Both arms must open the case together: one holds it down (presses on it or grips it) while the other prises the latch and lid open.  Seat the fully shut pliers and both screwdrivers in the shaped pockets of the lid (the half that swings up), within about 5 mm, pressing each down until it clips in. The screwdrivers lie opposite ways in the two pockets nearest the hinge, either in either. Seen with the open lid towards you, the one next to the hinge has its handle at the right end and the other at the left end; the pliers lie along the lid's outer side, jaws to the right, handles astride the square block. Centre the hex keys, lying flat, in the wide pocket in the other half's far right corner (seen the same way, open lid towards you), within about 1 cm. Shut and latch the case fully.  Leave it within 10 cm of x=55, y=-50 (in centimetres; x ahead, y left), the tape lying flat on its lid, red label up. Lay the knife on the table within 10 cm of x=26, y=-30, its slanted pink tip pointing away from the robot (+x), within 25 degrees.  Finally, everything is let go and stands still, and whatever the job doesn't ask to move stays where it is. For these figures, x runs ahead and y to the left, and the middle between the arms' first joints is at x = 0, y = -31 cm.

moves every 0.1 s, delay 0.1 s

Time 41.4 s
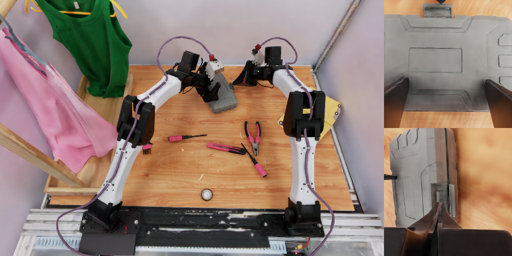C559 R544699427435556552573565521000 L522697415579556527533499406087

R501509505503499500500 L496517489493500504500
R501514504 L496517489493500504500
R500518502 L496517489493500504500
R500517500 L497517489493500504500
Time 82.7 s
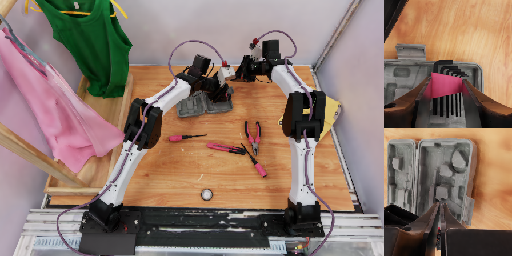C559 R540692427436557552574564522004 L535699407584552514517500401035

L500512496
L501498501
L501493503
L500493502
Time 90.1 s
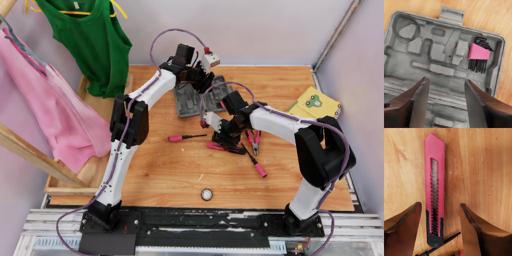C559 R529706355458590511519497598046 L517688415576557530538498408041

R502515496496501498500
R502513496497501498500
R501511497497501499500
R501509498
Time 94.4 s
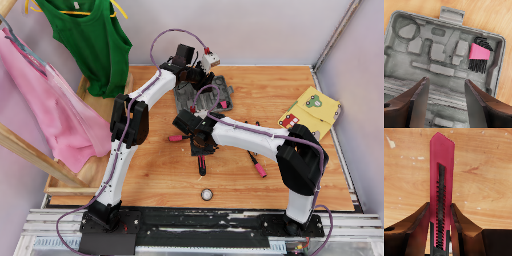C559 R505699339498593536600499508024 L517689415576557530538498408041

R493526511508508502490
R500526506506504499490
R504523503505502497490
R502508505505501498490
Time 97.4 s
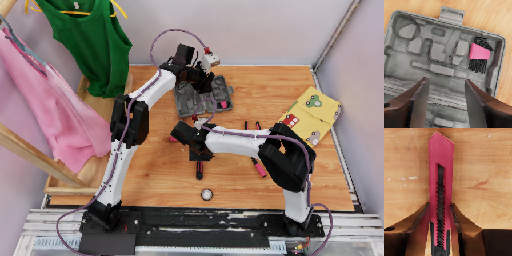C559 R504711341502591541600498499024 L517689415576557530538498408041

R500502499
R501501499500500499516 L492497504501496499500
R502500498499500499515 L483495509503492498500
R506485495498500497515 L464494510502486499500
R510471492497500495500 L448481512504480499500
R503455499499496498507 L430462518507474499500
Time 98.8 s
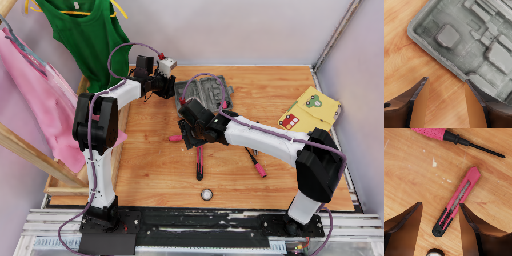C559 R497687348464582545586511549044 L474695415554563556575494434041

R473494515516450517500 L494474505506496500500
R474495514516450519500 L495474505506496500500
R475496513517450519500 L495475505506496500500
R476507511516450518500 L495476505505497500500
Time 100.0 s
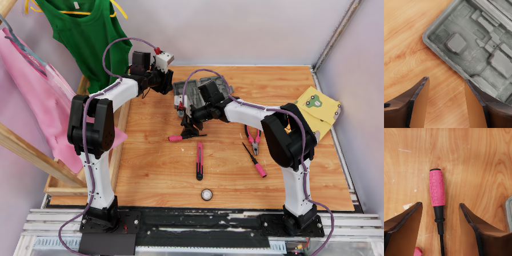C559 R485698367415552496495500600044 L472687417552559562577498437041

R497504493498493505500 L500505500
R498505494498494504500 L500505500
R498507495497495503500 L500505500
R499507496497496503500 L499504500
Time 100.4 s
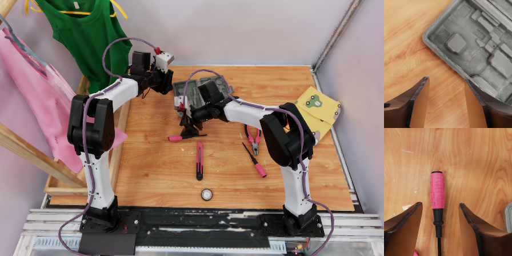C559 R484698366414550492490498600044 L472687417552559562577498437041

R500507497497498502500 L500504500
R501505498 L500504500
L500504500
L500503500
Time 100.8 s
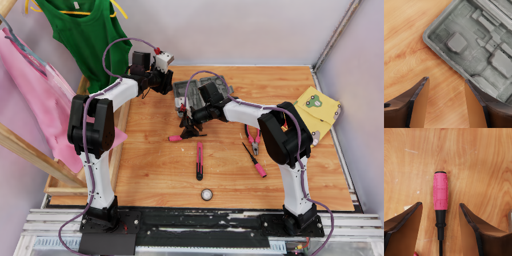C559 R484699365413548489488501599044 L472688417552560561577498437041

hold
hold
R500502499 L500498500
R501502499 L500498500
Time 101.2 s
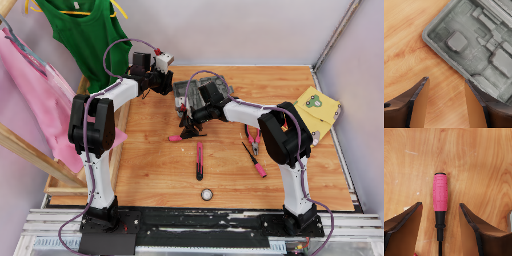C559 R484699366413547489487500599044 L472689417552560561577498437041

R501502499 L501498500
L501498500
L501498500
L501498500
L501497500
L501498500
L501498500
L501498500
L501498500
L501498500
R494503499500499499500 L501498500
R487505497500497499500 L501498500
R481507498500496499500 L501498500
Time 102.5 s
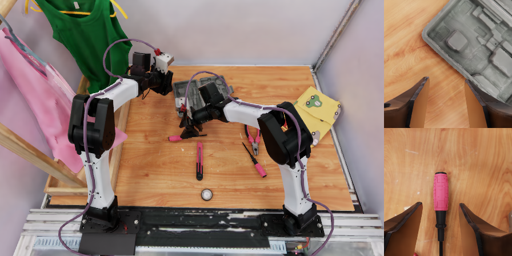C559 R484699365413548489487501599044 L472689417551560561578497437041

R475508498500495499500 L501498500
R478510498501496500500 L501498500
R485512499502497501500 L501498500
R491513502503498501500 L500498501
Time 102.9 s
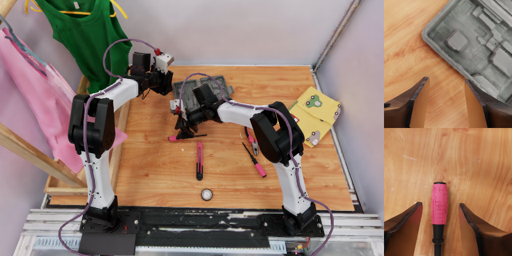C559 R479703365413548485484501599044 L472689417551560561578497437041

R493511504503499501500
R495511502 L501498501
R497510501
R499510499501499500500
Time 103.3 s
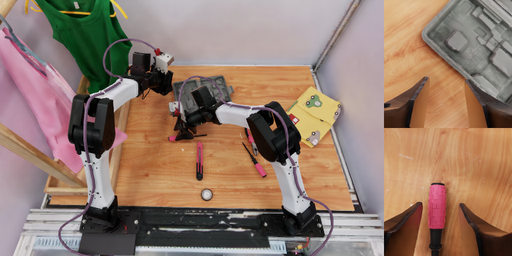C559 R478705365413547486484500599044 L472689417552560561577497437041

R500513498
R501515497499499499500
R501512498
R500509499
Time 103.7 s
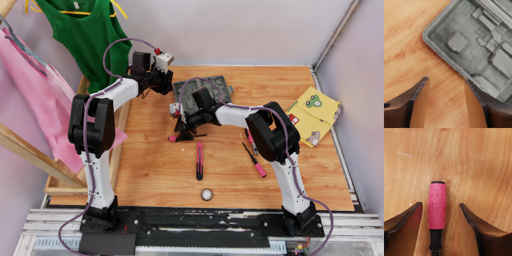C559 R478708365413548485484501599044 L472689417552560561577498437041

R500506500
R499505500
R499505500
R499505500
R500504500
hold
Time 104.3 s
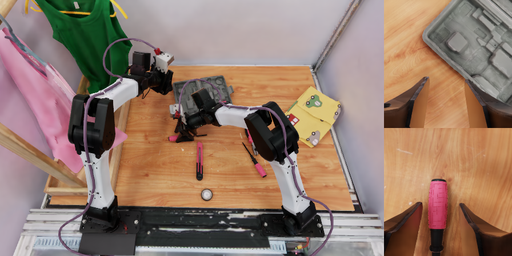C559 R479709365414548485484502599044 L472688417552560561577498437041

hold
R499498500
hold
R499498500
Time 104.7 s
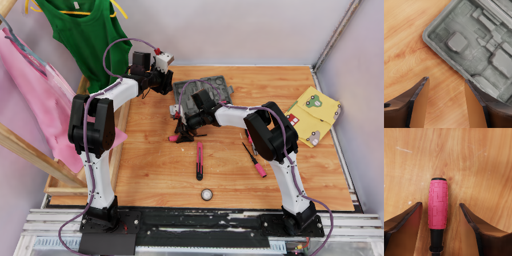C559 R479710365414548485484502599044 L472689417552560561577498437041

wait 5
R499502500
R498504501501500501500
R499509500
R500513499500500500500
R501514497
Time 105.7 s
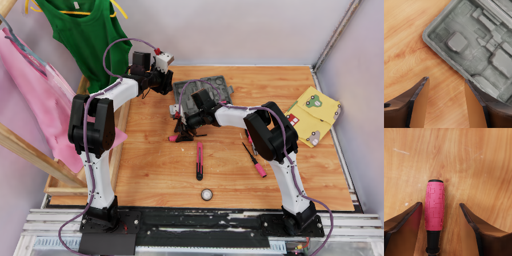C559 R478710366413547486483499599044 L472689417552560561577498437041

R502511497
R502508497498500499460
R502508497498500498460
R502508497498500498469
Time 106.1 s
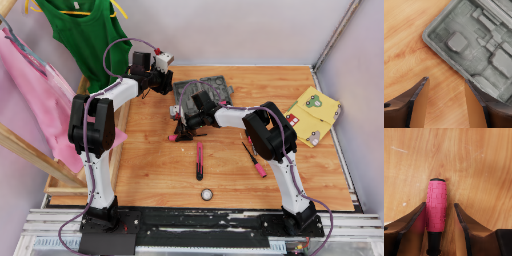C559 R478711366413547486483499599027 L472689417552560561577498437041

R502508496498500498479
R502508497498500498479
R502507497498500498479
R502507497
R502507497
R502507497
R502507497
R505496494496501496490
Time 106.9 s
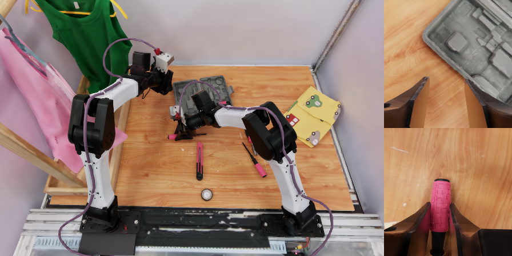C559 R478711366413547485483499598022 L472689417552560561577498437041

R508484490493501494490
R506466495496501496490
R502447502499501499490
R505433526501517500490
R506418551503534501490
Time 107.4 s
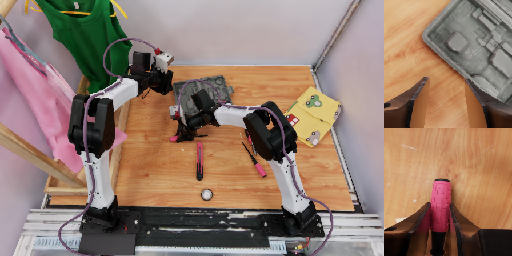C559 R479710363415550482483507598022 L472689417552560561577498437041

R511411572507547502490
R515410584510553504490
R522425588510556505490
R525440588510556505490
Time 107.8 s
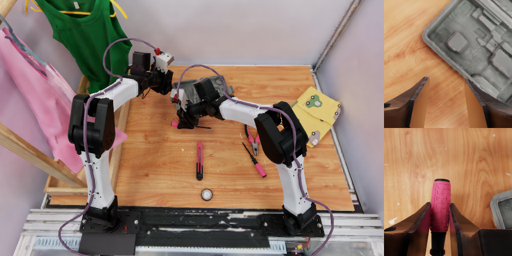C559 R484698378419556516524507597022 L472689417552560561577498437041

R526449586510556505490
R526449586512556505490
R525451586513556505490
R527460585512556504490
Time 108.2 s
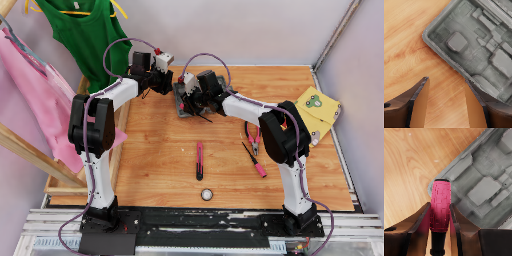C559 R491694397438558552565502576022 L472689417552560561577498437041

R529471579509555503490
R531476572508554502490
R527474564508548503490
R523470557509543504490
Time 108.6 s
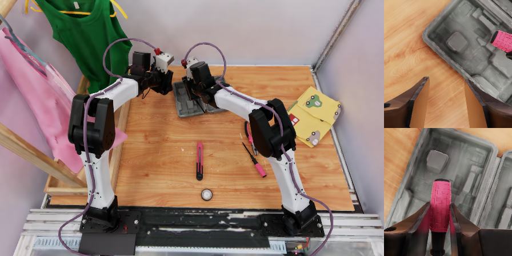C559 R496695414465558574589497545022 L472689417552560561577498437041

R515473548510532505490
R509479539510524505490
R508493526508516505490
R508503518508512504490
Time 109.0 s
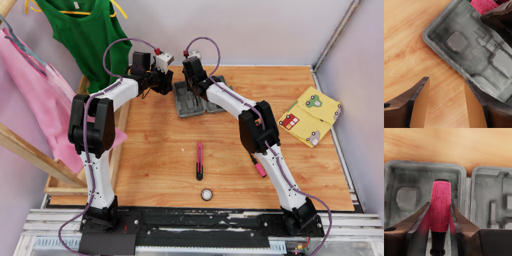C559 R498698427485555582598496521022 L472689417552560561577498437041

R507494513508509504490
R506480514510508505490
R503468516511507506490
R503465516511507507490
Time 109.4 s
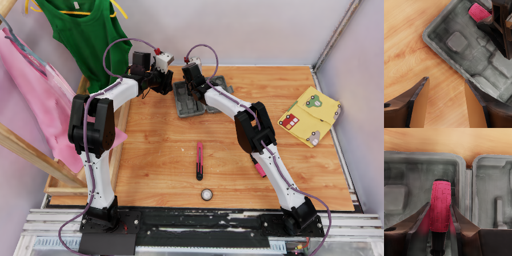C559 R499706426489558581598494518022 L472689417552560561577498437041

R503466515510507506490
R503466515510507506490
R502468513509506505490
R501470511508504505490
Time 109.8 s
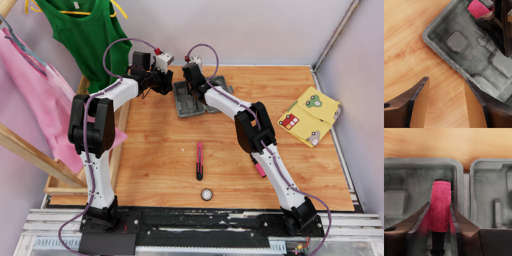C559 R499705428490555583599495515022 L472689417552560561577498437041

R500473508507502504490
R498476506505501503490
R498479503504500502490
R498482501
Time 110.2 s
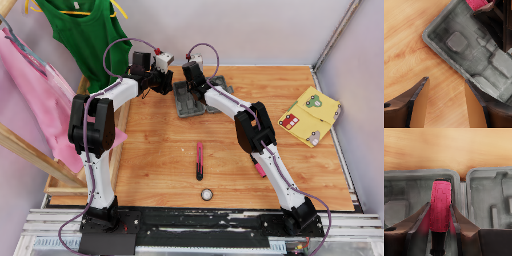C559 R499702430491551586599497512022 L472689417552560561577498437041

R499484501
R499486501
R499492500
hold
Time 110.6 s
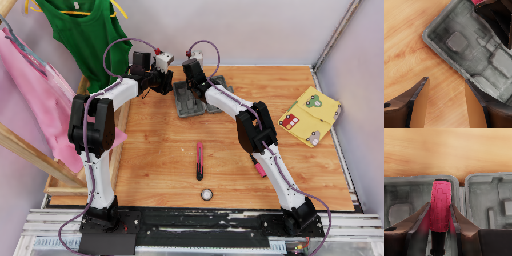C559 R499698430491549587599498512022 L472689417552560561577498437041

R500504499
R500505499
R500505499
R500505499
R500505499
R500505499
R500505499
R500505500
R500505500
R492507499499496500490
R484509499500492500490
R483514500500492500490
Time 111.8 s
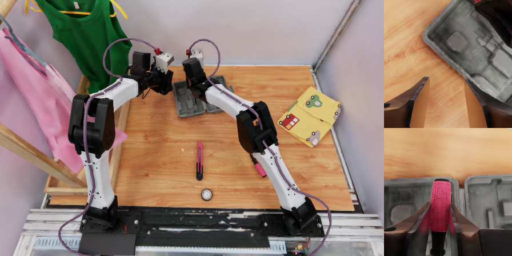C559 R499697430490548587599498512022 L472689417552560561577498437041

R485520501500494501490
R488527500500495500490
R491534499499496499490
R493542497497497498490
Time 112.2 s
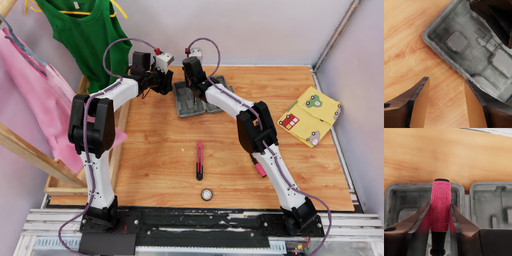C559 R496694432486545588599500515022 L472689417552560561577498437041

R495550494495497497490
R496551492493497496490
R497549491493497496490
R496542492494497496514
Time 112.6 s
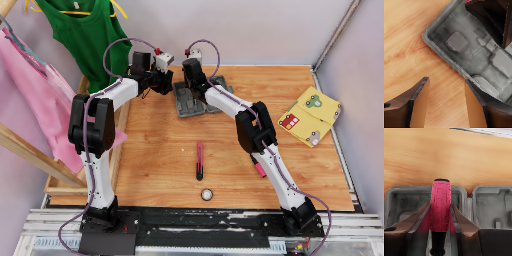C559 R496697432486544589599500516022 L472689417552560561577498437041

R496538492494497497507
R497537493495497497506
R497537492494497497500
R498536492494498497500
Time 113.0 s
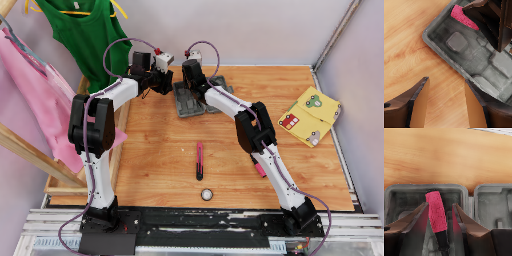C559 R496699432485545588599500516029 L472689417552560561577498437041

R498529493495498497500
R498516495497499498500
R499497496498499498500
R501487496
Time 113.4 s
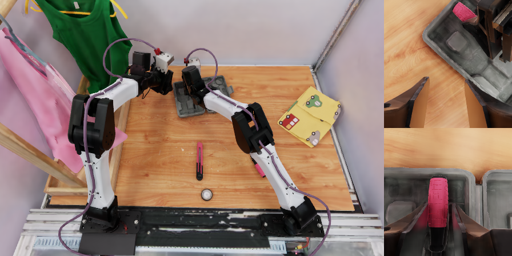C559 R496707431485549586598499518029 L472689417552560561577498437041

R499478497
R499470499500500500500
R499470499
R498471500
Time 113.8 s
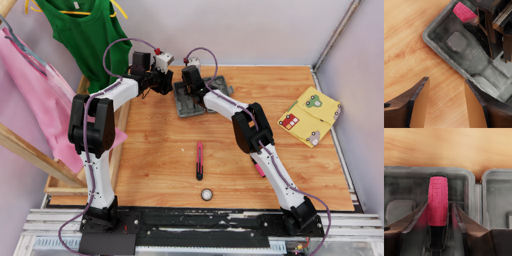C559 R496707430485551585598497518029 L472689417552560561577498437041

R498471501
R498471501502500502500
R498471501503500502500
R498472501503500502500
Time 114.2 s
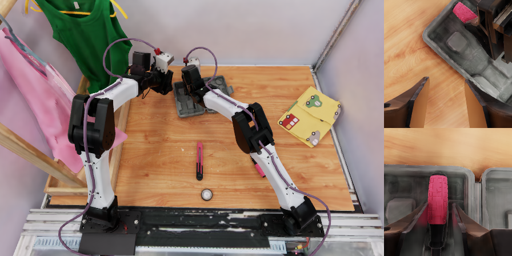C559 R496707430486551585598497518029 L472689417552560561577498437041

R498472502503500502500
R498473502503500502500
R498474503503501502500
R498478503503501502500
